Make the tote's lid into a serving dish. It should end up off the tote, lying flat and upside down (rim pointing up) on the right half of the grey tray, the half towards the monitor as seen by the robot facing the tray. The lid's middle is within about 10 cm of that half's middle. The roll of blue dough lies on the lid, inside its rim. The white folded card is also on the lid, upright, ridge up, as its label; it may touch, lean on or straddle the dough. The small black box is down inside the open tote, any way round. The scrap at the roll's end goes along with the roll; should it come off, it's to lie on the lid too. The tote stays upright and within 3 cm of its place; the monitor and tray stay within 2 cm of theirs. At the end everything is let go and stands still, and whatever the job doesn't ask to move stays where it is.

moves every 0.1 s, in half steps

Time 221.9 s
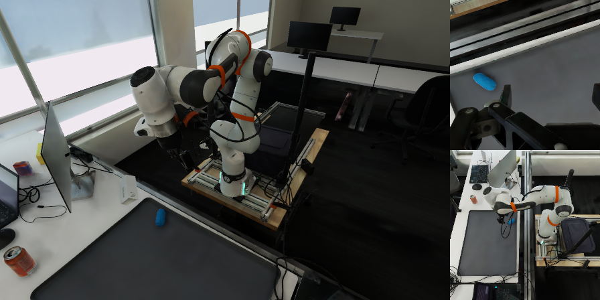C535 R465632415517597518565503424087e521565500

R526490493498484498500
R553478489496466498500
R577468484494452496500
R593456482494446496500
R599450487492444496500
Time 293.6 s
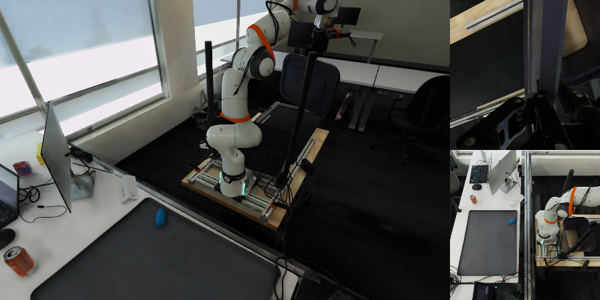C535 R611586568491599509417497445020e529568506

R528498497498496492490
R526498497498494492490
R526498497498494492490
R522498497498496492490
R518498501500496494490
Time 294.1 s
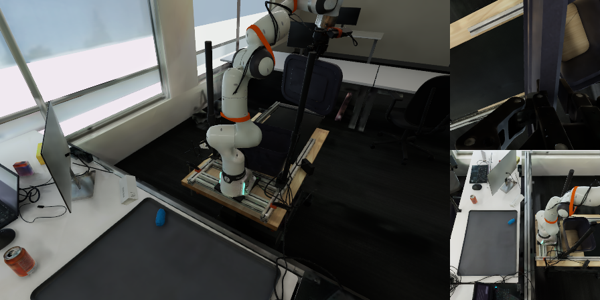C535 R614586567493599507417498444020e529568508

R512500503
R508500504
R504500502
hold
hold
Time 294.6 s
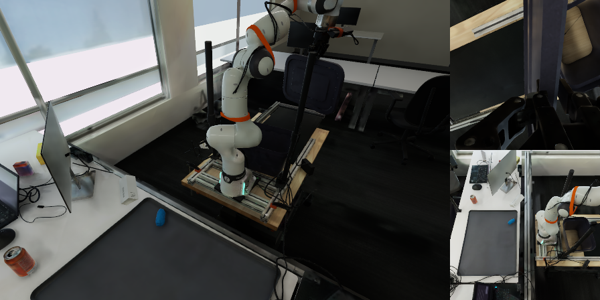C535 R615586568495600508418500443020e529568509

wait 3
R500498494502502502490e500498496
R511492477502508500490e500498490
R526482449504516498490e503496480
R544468414504526496490e503494470
R558456377506538494490e504492456
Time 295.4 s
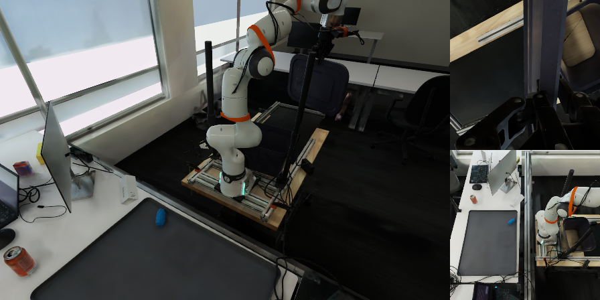C535 R620584560497600509414502449020e530568506

R568446341508548492490e505490446
R571440305510558490490e503490434
R571440275510566490490e502490426
R562446251510572492490e502492418
R553458230510576494490e504494412
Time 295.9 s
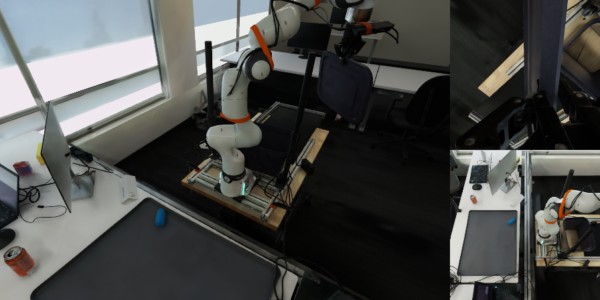C535 R634573519508599515402510484020e530566496

R540470210510582496490e504498410
R522482295508560498490e503500436
R510492286508562500490e501502436
R497502268506568502490e501504436
R481514221504582504490e499508428
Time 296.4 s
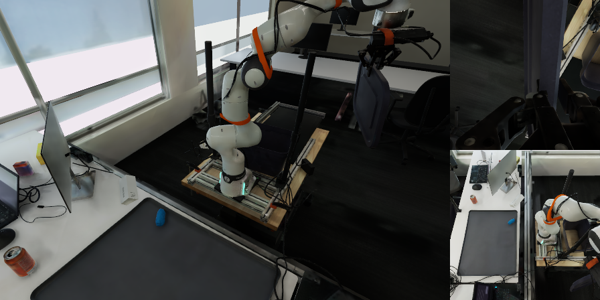C535 R638571470516597516404511527020e531567481

R482514291504562504490e501506444
R467526280508564504490e501510436
R449536269508570508490e499512434
R422550238505580512490e497516430
R437538305504560510490e500514448
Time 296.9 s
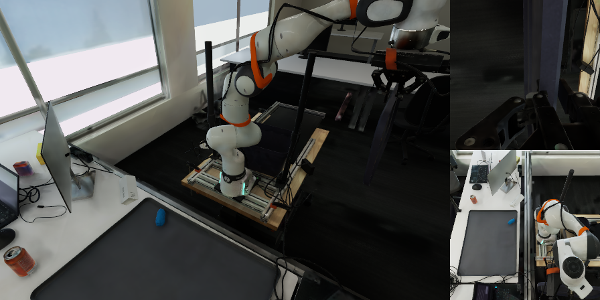C535 R627577422519597513425506565020e529568469

R427548310504560510490e501516444
R417554316503564514490e501518446
R391562303501570518490e499520446
R373568300501572520490e499522444
R371568318501568520490e499522446
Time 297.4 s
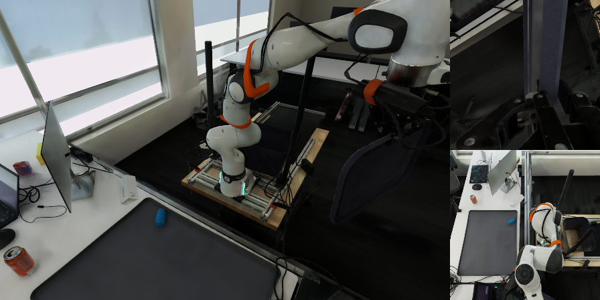C535 R606588383516598510456499590020e528571459

R379562346501562520490e502522452
R394552377499554520490e504520460
R412540406497544518490e506516468
R435528433497534516490e505512478
R460516458497524512490e507508486
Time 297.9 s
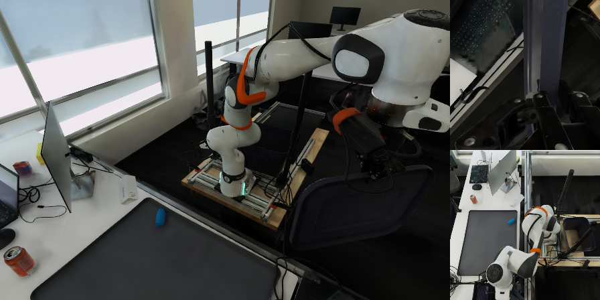C535 R586598361511599507483494598020e526574452

R483506479498516510490e508506492
R496502494498510508490
R504498500498508508490
R504498502498506508490
R500500502498506508490
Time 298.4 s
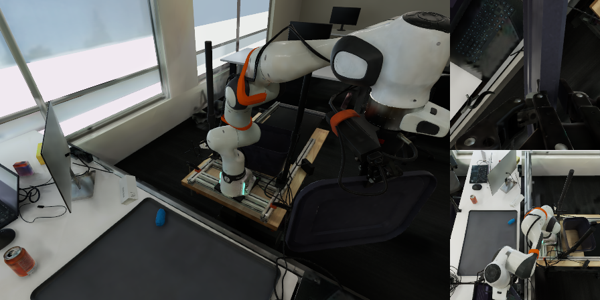C535 R585598359510599506487495599020e527575451

R498502500498504508490
R498502500500504506490
hold
hold
R496500504
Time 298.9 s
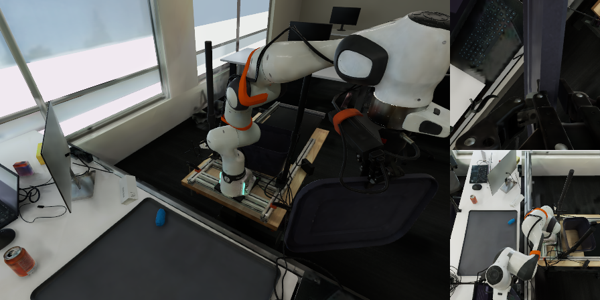C535 R585599359507600505490496599020e528575451

R496500506
R498500506
R498498504
hold
hold
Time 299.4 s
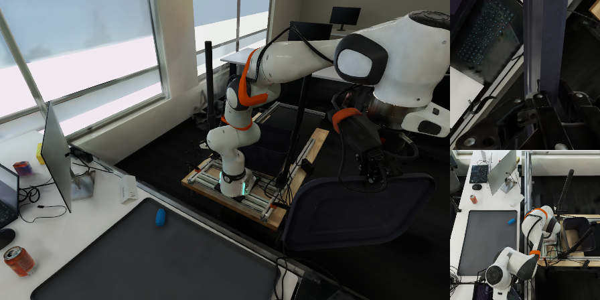C535 R584598359507600506490495599020e527575451

R484506503498506500490
R466514506496514502490
R443520511492520502490
R429524517490526502490
R411528524486530503490
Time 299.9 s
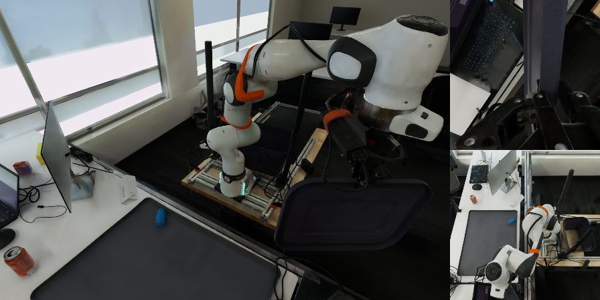C535 R578600359506600504499496600020e525572455

R400532531486534503490
R398536535486536503490
R396540539486536503490
R396544539484536503490
R400544537484536505490
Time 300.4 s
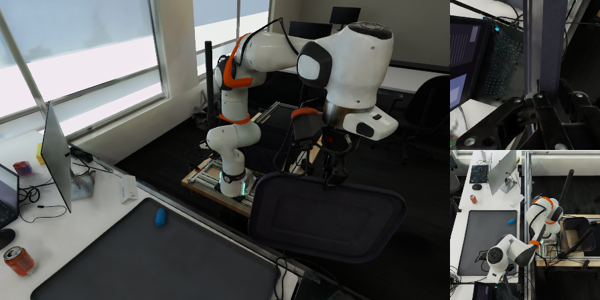C535 R561604361503600497521503598020e517566471

R400546537484536505490
R400546537484536505490
R404544533484536503490
R402544533482536503490
R402544531482536503490
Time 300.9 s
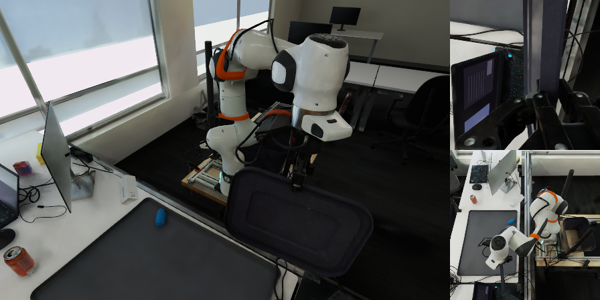C535 R544609365498600490542510590020e513564484

R404542531482536505490
R402542531482536505490
R402544531482536505490
R404542529482534505490
R404544529484534505490
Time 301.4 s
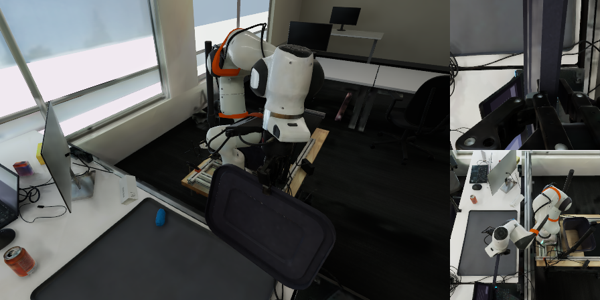C535 R527615368492598485560517578020e510564495

R405546527484534507490
R405546525484534507490
R405548523484534509490
R405548521483534511490
R405550519483534511490
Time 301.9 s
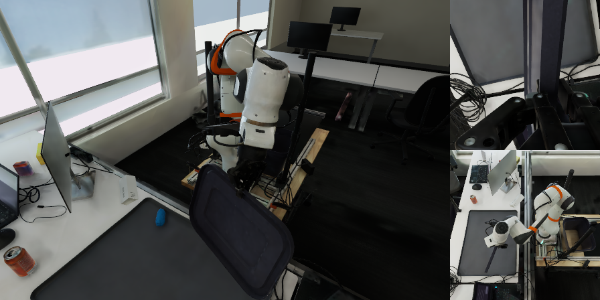C535 R510621371483597482575524562020e510565502

R431538517486524509490
R431540515488524509490
R427542515488524509490
R415548514487528511490
R431540513490522510490
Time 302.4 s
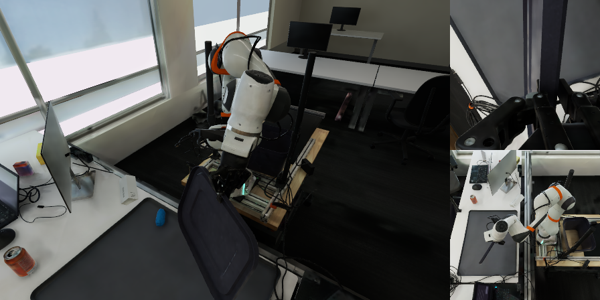C535 R497628372475595482583531547020e511565505

R429544513489522512490
R425546510489524514490
R415552510489528516490
R432544509491522514490
R432548505491522514490
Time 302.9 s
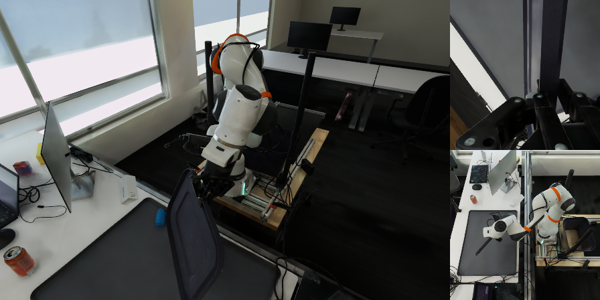C535 R483634374466593484587538533020e512565504

R430552501493522514490
R420558498493526516490
R436550497495520514490
R434554495495520516490
R434556495495520516490
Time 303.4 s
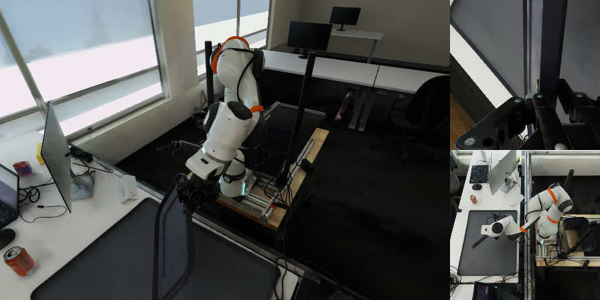C535 R470642373457589489587545519020e513564499

R424560494495524518490
R440552497497518514490
R438554495497518514490
R434556495497520516490
R426558492497524518490
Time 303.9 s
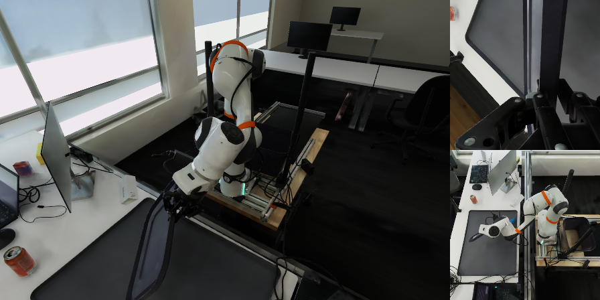C535 R458650373448585496585553506020e512564491

R440548493497518514490
R438550489499518514490
R435550487497520514490
R424554488497522516490
R438548489499518512490
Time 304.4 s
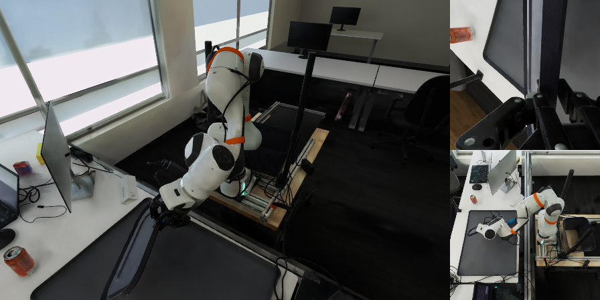C535 R445659373440580504580560493020e509564480

R436552489499518512490
R434552489499520514490
R424556490499524516490
R440546495501518512490
R436548497503520514490
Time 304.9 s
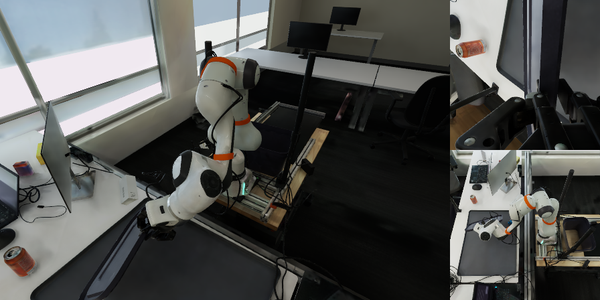C535 R433667370435575511573566483020e504567468

R432550499503522514490
R422554500503526518490
R436546501503522514490
R438554499503522514490
R440560497505522516490
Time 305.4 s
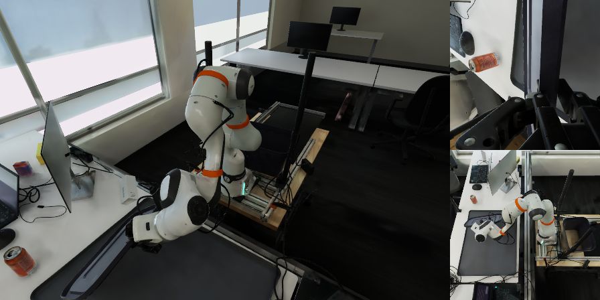C535 R422676370431569521564572473020e498572456

R436568497505524520490
R448556498505518516490
R466568494509514518490
R482576491513510523490
R494586490515510527490
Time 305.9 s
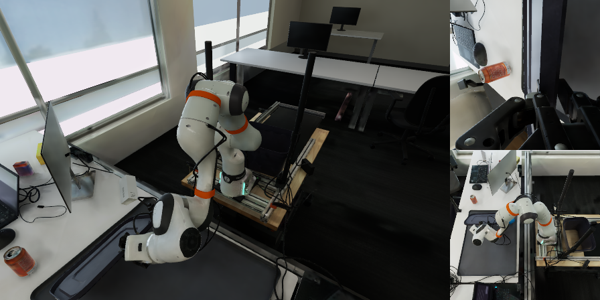C535 R414686368427562530554578469020e493579444

R500570492513506521490
R508572490515504523490
R512572493517502525490
R518578493519500529490
R516562495517500523490
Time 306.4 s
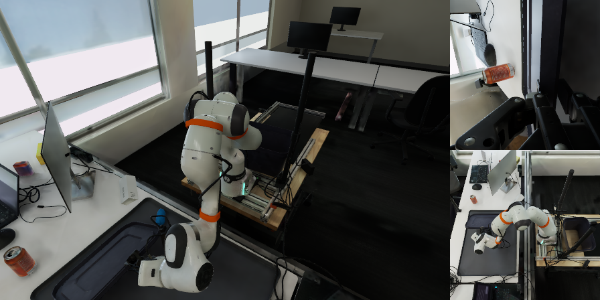C535 R417702365420547536540588475020e493592429

R516568495517500523490
R512562497517500523490
R510558498517500523490
R510556500515500521490
R508548502511502517490
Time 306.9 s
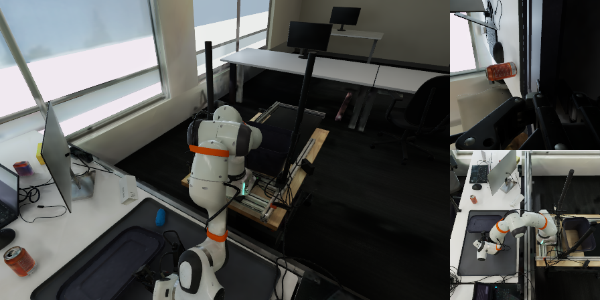C535 R420714363415534539529594481020e496605419

R504538506510502510490
R500528508508502506490
R498520510506500504490
R499516514506500504490
R501518514
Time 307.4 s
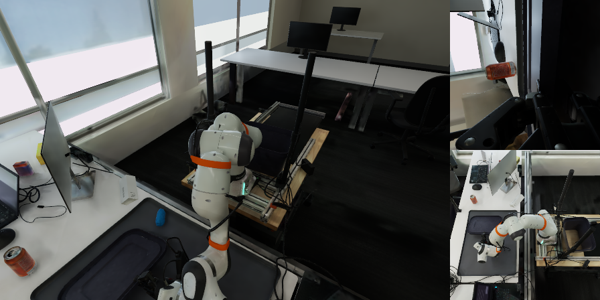C535 R421719362414531540526595483020e497611416

R501522514
R501526514
R501524514
R501520516
R501516516
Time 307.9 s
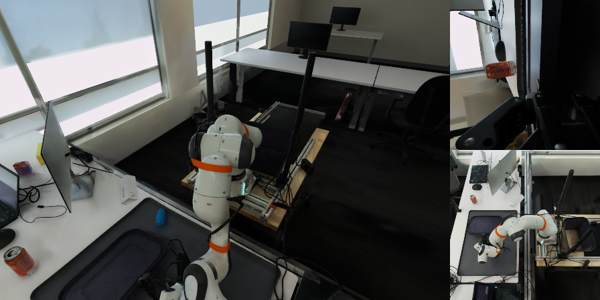C535 R421721361413529540525596484020e498613415

R501514518
R501512518
R501512518
R501512518
R501510516
R499506514
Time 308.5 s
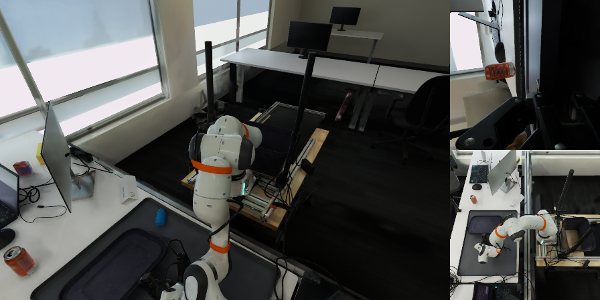C535 R421722363413529540524596484020e498614414

R500502510
R500498506
hold
R500496498
R500496498
R500496498
R500496498
R500496498
R500496498
R500496498
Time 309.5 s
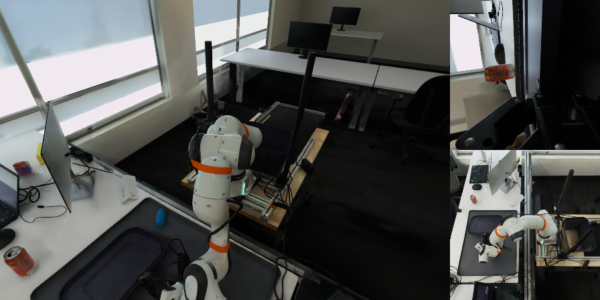C535 R421722363413529541524596484020e497614414

hold
hold
hold
hold
hold
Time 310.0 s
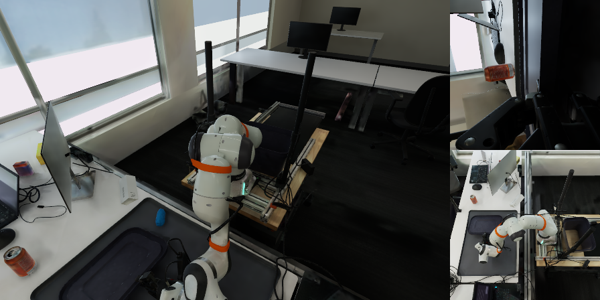C535 R421722363413529540525596484020e497613415

hold
hold
R500504500496500492520
R498508502493502486520
R496514504487502477520
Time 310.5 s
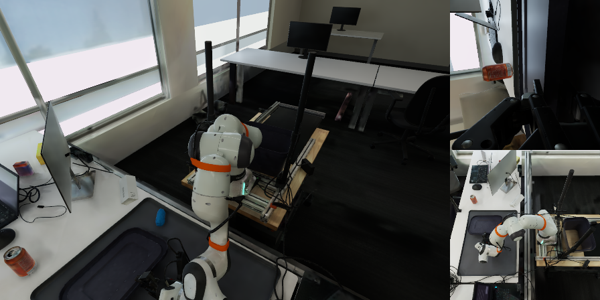C535 R421722363414532540527595483032e497612415

R494520508483502471513
R498526510483502471500
R506528510483504471500
R520528505483504469500
R534528498483504469500
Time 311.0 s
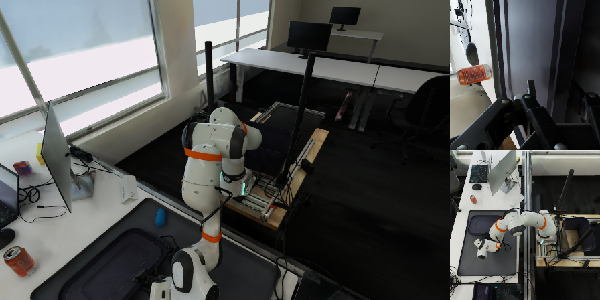C535 R419726362420549535542587475040e492606420

R549522486483504471500
R559514479485504473500
R561492477483504469500
R557474477482504465500
R542450494478502457500
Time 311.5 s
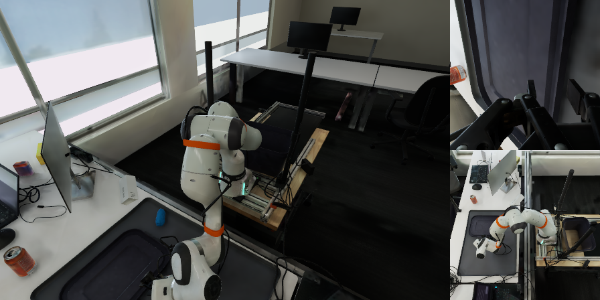C535 R429725357429565529556576467040e490599425

R529432513476500451500
R515440553480496451536
R508454582484490455536
R509472599488488461533
R513490607494486466524
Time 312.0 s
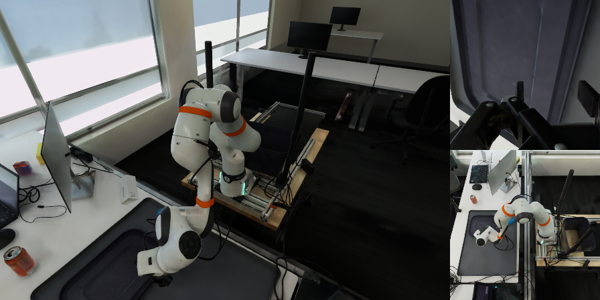C535 R428714365447583517575556464066e487583441

R515498609496484468515
R513502607495484470505
R512502583497488476500
R508500580497488478500
R506500580497488478500
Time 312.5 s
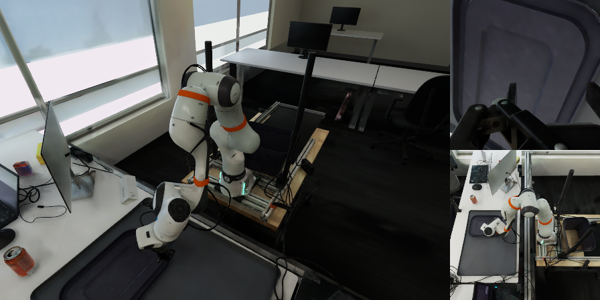C535 R429714383458590512586544474076e488575455

R502500586495486476500
R499498572495490480500
R494496576495488480500
R494496578495486480500
R492496586495486478500
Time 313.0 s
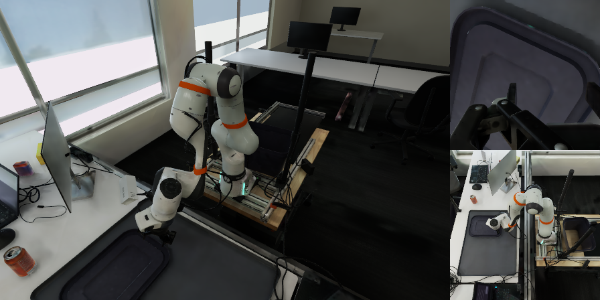C535 R428714398468595508593533484076e489571464

R491496570495490482500
R489496572495490482500
R490496574493488482500
R488496584493484480500
R487494569495488484500
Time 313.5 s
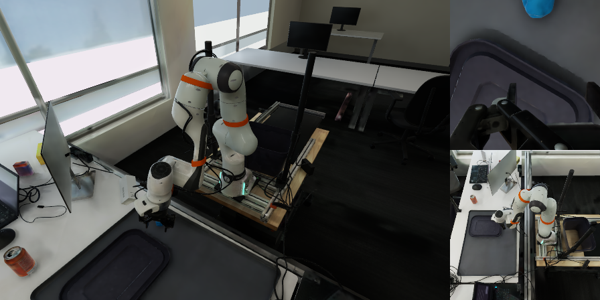C535 R428714413480598505598520494076e492568472

R485492571495488484500
R484492573493488484500
R484494577493486482500
R483494567495488486500
R483494561495490488500
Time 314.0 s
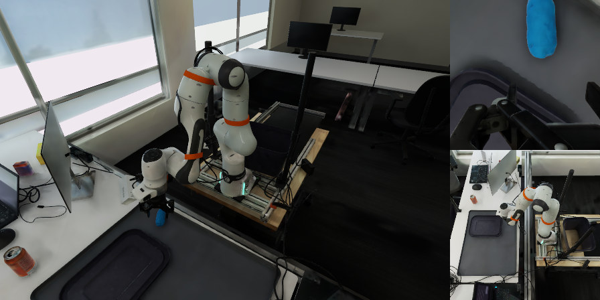C535 R426714428490599502599510504076e495566477

R488494551497492488500
R490496546497494488500
R488494539499496488500
R488494533498498490500
R489494527498498490500
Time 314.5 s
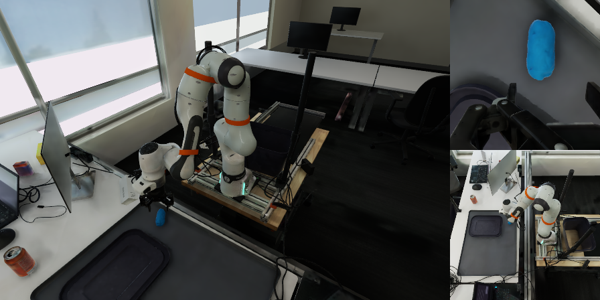C535 R425714436495600501599505511076e497565480

R489494521498500492500
R491494520498500492500
R489496519498502492500
R489496519498502492500
R489496516498502494500
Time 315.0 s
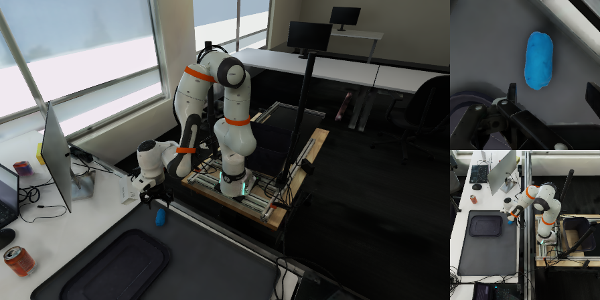C535 R425714440498600501599502514076e497565481

R490494508498504494500
R492494504496506496500
R492494500496506496500
R490494500498506496500
R490494500498506496500
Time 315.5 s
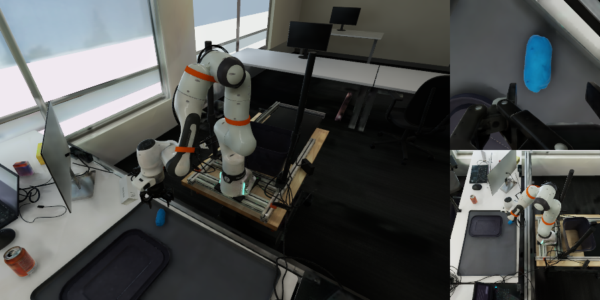C535 R425714441499600500599501514076e497565481

R490496498
R490496496
R492498496
R494500496
R498502496
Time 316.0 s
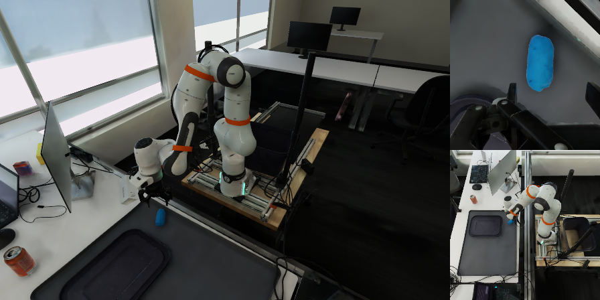C535 R424712441500600500599500511076e497565482

R500504498
R500506498
R500506498
R500506498
R500506498
R500504498
hold
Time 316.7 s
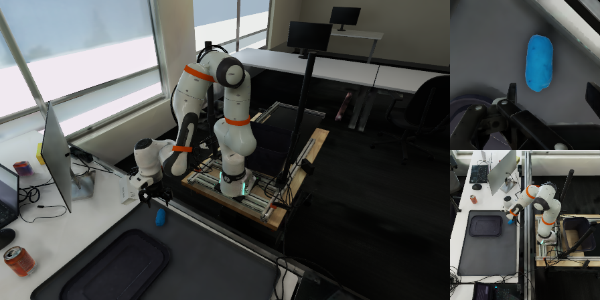C535 R424713441501600500599499512076e496565481

hold
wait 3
R496530504
R494556508500504502500
R492576510
R494584508
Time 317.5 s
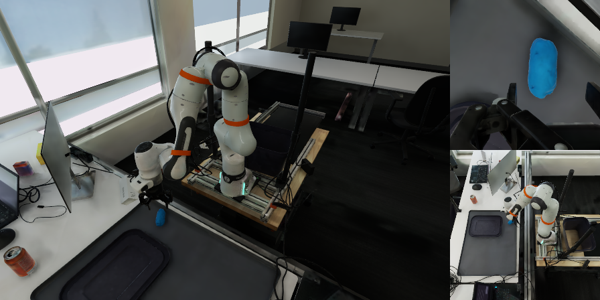C535 R423717442500600500599500510076e493566479

R496576506
R496564502
R492542500
R492532496
R492524496
